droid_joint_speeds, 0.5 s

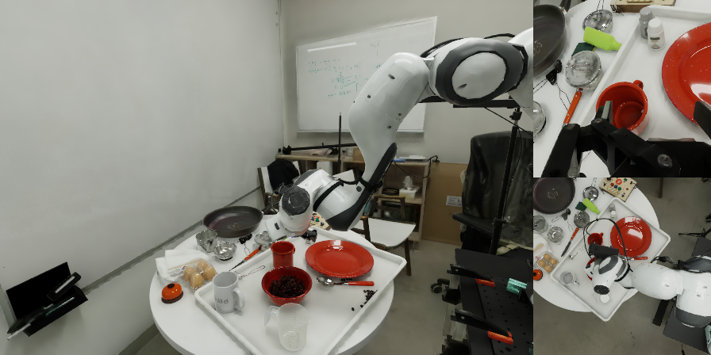R joints 19 43 -14 -105 -68 140 -27, 677 -43 162, 33 -67 -67, -94 -20 -26, 88. Camera 316 720 617, 50 -82 -27, -86 -51 -5

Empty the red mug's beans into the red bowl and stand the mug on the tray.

[-0.01, 0.00, 0.02, 0.00, -0.01, -0.01, 0.00, 0.00]
